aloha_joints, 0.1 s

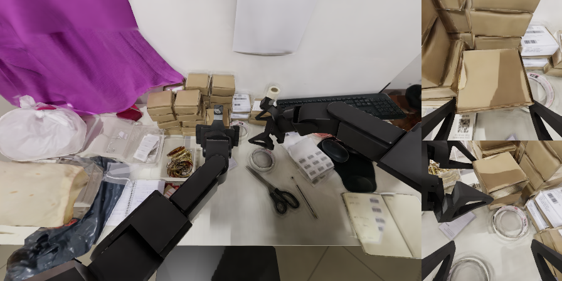R joints -38 36 59 -71 -39 39 21, 573 -123 109, 26 70 -67, 94 -34 0, 95. L joints 14 3 -41 74 9 38 -31, 594 3 84, 82 -4 -57, -5 -100 -1, 91. Torso joints 20. Base. Camera 219 22 624, 52 1 -86, 0 -100 -1
[0.246, 0.054, -0.719, 1.291, 0.159, 0.657, -0.543, 0.91, -0.658, 0.623, 1.025, -1.236, -0.673, 0.678, 0.358, 0.95, 0.020, 0.000, 0.000, 0.000]

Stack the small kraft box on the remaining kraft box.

[0.241, 0.054, -0.724, 1.304, 0.148, 0.667, -0.555, 0.92, -0.658, 0.623, 1.025, -1.236, -0.673, 0.678, 0.358, 0.97, 0.020, 0.000, 0.000, 0.000]
